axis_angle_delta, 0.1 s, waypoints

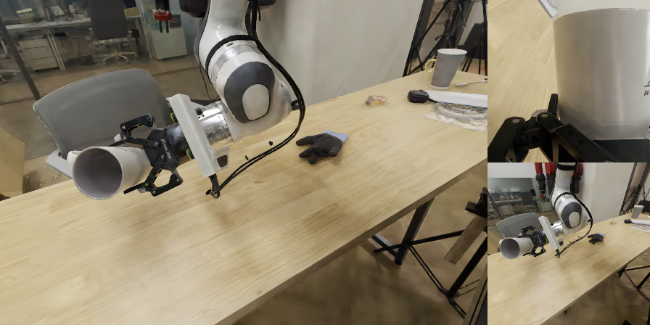R 658 132 121, 39 89 -23, 58 -4 81, 76. Camera 203 207 391, 63 -53 -56, -67 -74 -6

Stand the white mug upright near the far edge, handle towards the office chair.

position: -0.2 0.4 2.6; rotation: 0.42 0.88 -0.23 41.4; gripper: 3.6
